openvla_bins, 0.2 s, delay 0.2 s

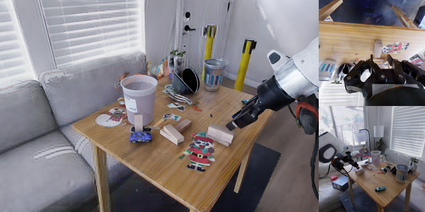R 209 44 604, -47 54 70, -57 42 -71, 51. Camera 434, 1 -85 -52

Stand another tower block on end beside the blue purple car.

127 133 132 128 128 128 147
